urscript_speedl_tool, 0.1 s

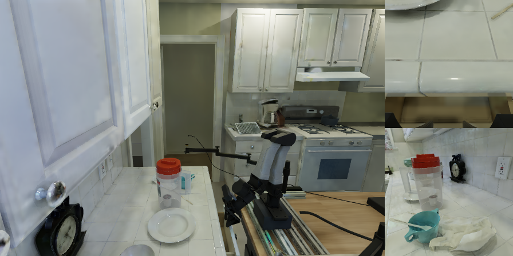R 174 703 827, -71 70 2, 0 -3 100, 45. Camera 871, 0 26 97, 100 0 0

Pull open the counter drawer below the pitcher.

speedl(in_tool([-0.038, 0.002, 0.046, 0.00, 0.00, 0.00]), a=5)
rq_move(102)
